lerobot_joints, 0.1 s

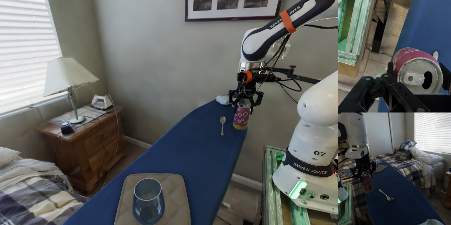R joints -26 -36 -17 -165 -5 122 39, 221 -173 119, -4 18 -98, 97 26 1, 63. Camera 207 597 454, 41 -80 -43, -89 -45 -1
{"j1.pos": -26.5, "j2.pos": -35.7, "j3.pos": -17.5, "j4.pos": -164.8, "j5.pos": -5.0, "j6.pos": 121.7, "j7.pos": 38.8, "grip.pos": 72}

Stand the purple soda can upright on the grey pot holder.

{"j1.pos": -21.4, "j2.pos": -33.7, "j3.pos": -13.5, "j4.pos": -164.3, "j5.pos": 0.3, "j6.pos": 124.4, "j7.pos": 44.8, "grip.pos": 27}
